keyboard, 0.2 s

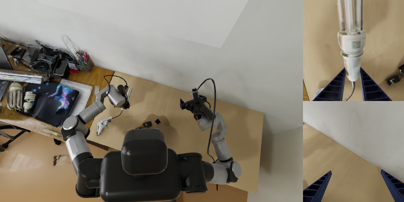R 242 1101 440, -27 58 77, 94 0 33, 103. L -199 1202 407, 5 99 14, 94 0 -33, 31. Camera 1299, 0 94 35, 100 0 0

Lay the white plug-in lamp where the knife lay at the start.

L> d27 f2 s5 e2 x19
